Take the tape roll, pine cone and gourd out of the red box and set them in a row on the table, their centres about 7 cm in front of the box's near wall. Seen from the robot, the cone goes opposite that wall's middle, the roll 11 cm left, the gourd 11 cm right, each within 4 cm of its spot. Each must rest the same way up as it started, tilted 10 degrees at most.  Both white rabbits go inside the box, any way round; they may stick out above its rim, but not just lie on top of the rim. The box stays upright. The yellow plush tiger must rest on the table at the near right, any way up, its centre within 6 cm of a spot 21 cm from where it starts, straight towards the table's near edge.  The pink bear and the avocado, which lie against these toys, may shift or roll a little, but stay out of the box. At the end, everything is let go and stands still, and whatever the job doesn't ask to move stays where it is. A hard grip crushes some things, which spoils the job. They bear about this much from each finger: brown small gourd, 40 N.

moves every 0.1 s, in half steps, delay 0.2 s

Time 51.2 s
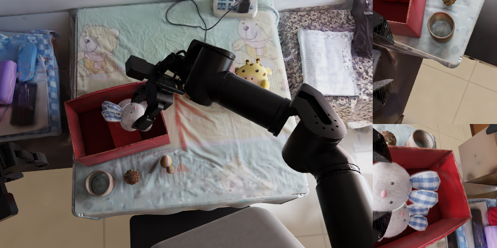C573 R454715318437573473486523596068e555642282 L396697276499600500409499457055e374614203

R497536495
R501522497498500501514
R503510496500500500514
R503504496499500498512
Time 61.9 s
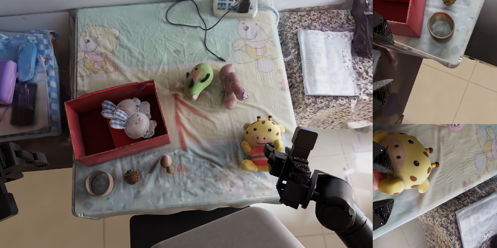C573 R569729300515583554596500474042e613667201 L396697276499600500410499457055e374614203

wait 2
R498482487
R495462476
R495438467504498498500
R501424464
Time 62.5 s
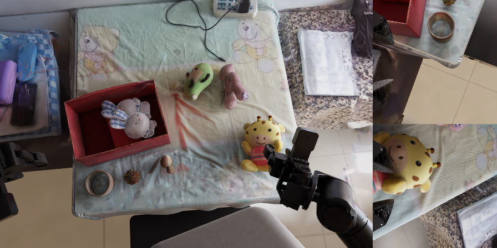C573 R568727299515583554596500473043e614666200 L396697276499600500410499457055e374614203

R514414473513500498500
R529408486522500496500e520456444
R528430484515498495500e513464449
R521450488509500496500
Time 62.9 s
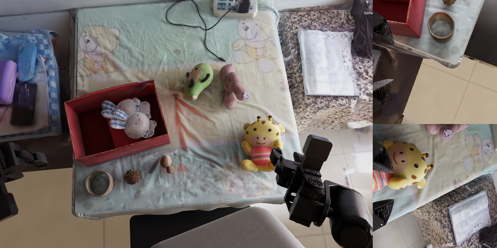C573 R570711293516579560596500474043e618660194 L396697276499600500410499457055e374614203

R511474495
R503492496
hold
hold
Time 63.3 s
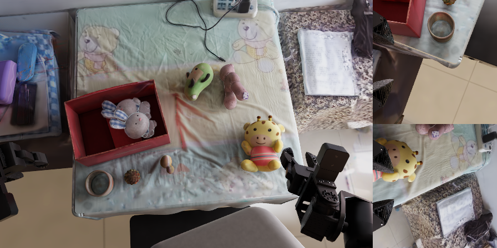C573 R574702292518574564597499474043e619656188 L396697276499600500410499457055e374614203

hold
hold
hold
hold
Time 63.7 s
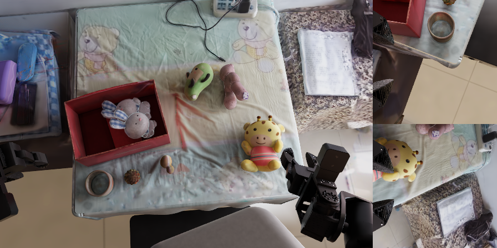C573 R574702291518574564597499474043e619655188 L396697276499600500410499457055e374614203

hold
hold
hold
hold
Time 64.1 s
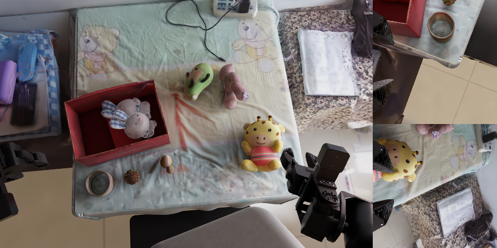C573 R574702291518574564597499474043e619655188 L396697276499600500410499457055e374614203

hold
hold
hold
hold
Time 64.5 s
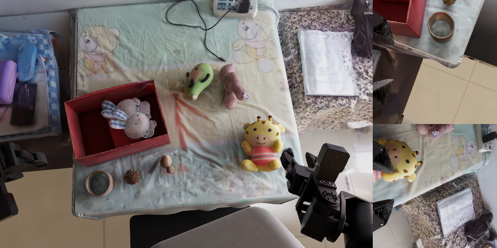C573 R574702291518574564597499474043e619655188 L396697276499600500410499457055e374614203

done
